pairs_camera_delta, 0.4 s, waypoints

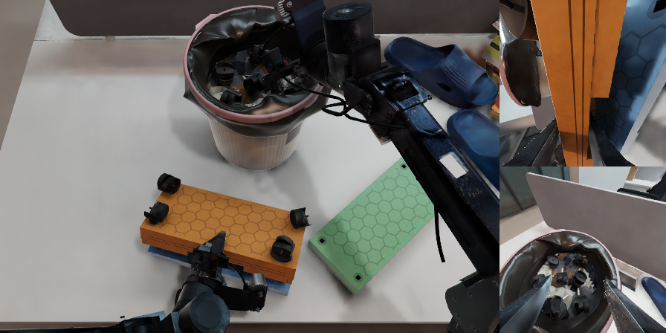R 66 -197 708, -41 -45 79, 87 -44 21, 70. L -52 140 758, 26 -62 74, -9 75 66, 30. Camera 855, -2 -45 -89

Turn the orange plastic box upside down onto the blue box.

R: position x=+1 y=+0 z=+1 rotation rx=-0.2 ry=+0.6 rz=+0.0 grip=+1 | L: position x=-2 y=+5 z=+6 rotation rx=-1.2 ry=-0.8 rz=+0.7 grip=+21
